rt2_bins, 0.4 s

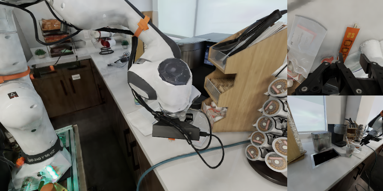R 486 -154 61, 31 40 -86, -79 61 0, 40. Camera 199 -540 475, 34 80 -50, 90 -43 -7

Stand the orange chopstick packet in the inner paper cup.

0 128 127 122 127 129 121 137
